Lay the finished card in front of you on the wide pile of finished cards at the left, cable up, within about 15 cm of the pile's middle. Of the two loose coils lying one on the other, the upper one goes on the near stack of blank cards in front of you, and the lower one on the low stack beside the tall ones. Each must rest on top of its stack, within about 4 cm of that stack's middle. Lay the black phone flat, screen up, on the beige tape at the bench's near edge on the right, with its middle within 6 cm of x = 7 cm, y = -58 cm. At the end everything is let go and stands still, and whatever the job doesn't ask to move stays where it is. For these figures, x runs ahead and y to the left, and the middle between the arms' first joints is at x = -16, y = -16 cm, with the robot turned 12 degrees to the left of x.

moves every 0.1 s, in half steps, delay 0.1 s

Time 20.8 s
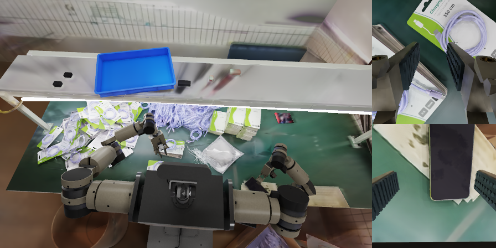C561 R618796316500597474423484439078e654750295 L465797355516592463409499459029e400741354

L502526459481540494500
L500524476486528495500
L499512489494514498500
Le508508494
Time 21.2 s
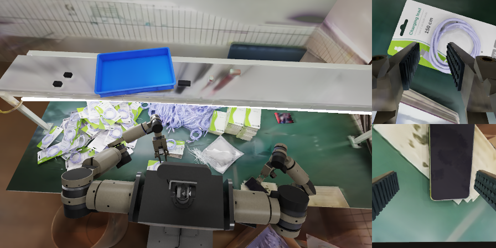C561 R618796316500597474423484439078e654750295 L465802349509587451402500480030e406742352

Le505508494
hold
hold
hold
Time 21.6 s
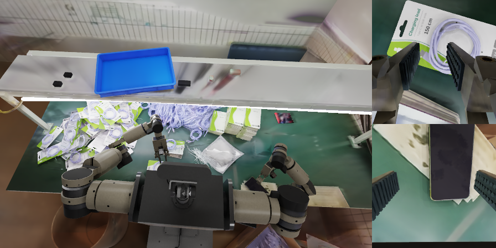C561 R618796316500597474423484439078e654750295 L465802349509587451402499480030e407744351

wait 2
L502516491499498499500
L506532481
L504532480
L502528483
L501522487e509526478
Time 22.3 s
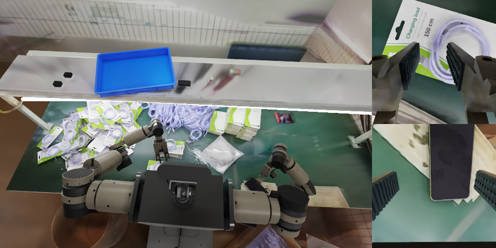C561 R618796316500597474423484439078e654750295 L466808345510587451402500480029e407748348

L501516490e511524478
L504506493499500499470
L501500499499500499470
L500500500500500500483
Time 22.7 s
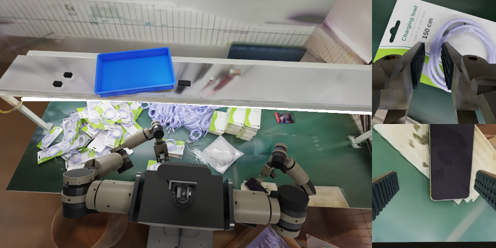C561 R618796316500597474423484439078e654750295 L467810344510586450402500480008e408751346

L500500500500500500493
L500500500500500500494
L500500500500500500494
L500500500500500500495
L499486504
L498472509
